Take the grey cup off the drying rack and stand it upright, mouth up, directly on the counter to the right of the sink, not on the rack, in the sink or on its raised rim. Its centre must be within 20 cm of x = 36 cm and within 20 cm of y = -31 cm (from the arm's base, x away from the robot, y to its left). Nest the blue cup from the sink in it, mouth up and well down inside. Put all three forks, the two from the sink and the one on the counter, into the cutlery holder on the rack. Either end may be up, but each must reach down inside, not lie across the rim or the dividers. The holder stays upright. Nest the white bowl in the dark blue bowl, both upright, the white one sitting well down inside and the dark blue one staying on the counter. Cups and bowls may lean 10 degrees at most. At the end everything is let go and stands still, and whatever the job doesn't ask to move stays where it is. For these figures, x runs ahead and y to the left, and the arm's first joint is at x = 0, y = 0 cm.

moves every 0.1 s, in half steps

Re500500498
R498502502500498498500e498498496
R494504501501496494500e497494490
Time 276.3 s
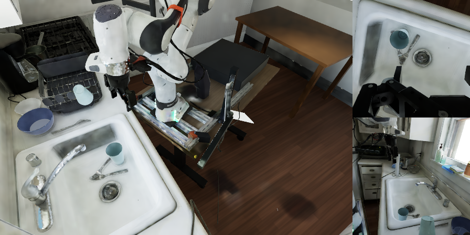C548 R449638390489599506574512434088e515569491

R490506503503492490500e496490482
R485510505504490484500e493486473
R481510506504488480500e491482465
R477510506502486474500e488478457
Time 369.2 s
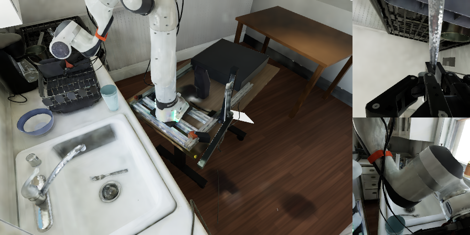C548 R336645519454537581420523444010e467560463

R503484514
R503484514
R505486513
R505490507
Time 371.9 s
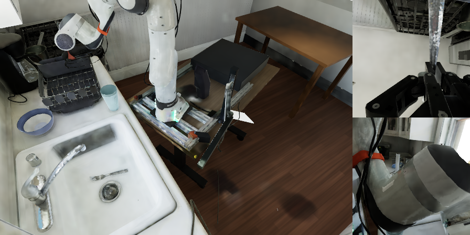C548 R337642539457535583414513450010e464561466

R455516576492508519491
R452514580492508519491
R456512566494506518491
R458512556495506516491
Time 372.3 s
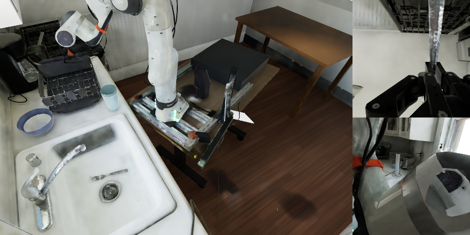C548 R335642549459534584411506454010e460562469

R462512545495504514491
R463512531497502512491
R465510525497502510491
R470540515497500508491
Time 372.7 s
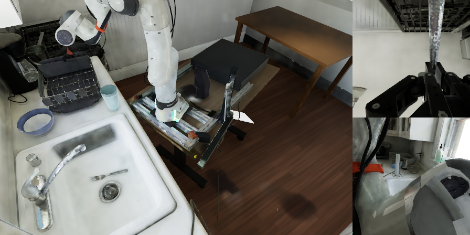C548 R333643553459534585410503456010e456564470

R475568508497500508491
R478584504497498506491
R480598502
R484604500
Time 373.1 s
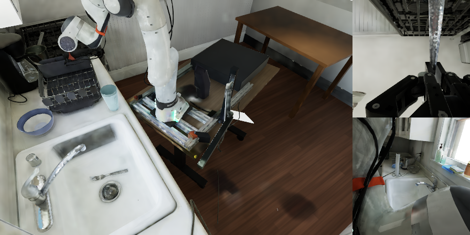C548 R332653553458535584411502455010e452566471

R486594501
R488594499
R488592499501502506491
R488576497503502506491
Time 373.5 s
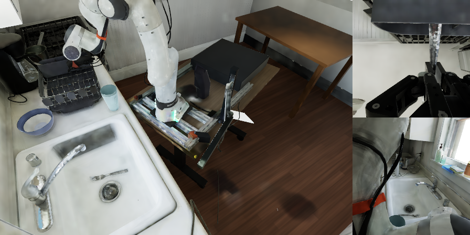C548 R333665553458536584411502455010e446569473

R486564497503502506491
R486540499503502506531
R484520498503502506531
R484508500503500506529
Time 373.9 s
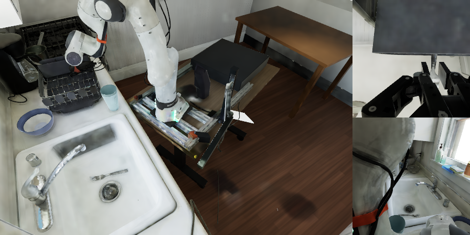C548 R333673553459536584411502455026e442571473

R482504500501500506519
R482504500501500506509
R482504500501500506500
R484506500501500506500
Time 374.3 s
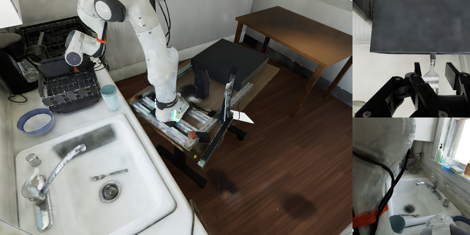C548 R332672553458535584411501455040e442572473

R486506501
R490506499
R494504499
hold
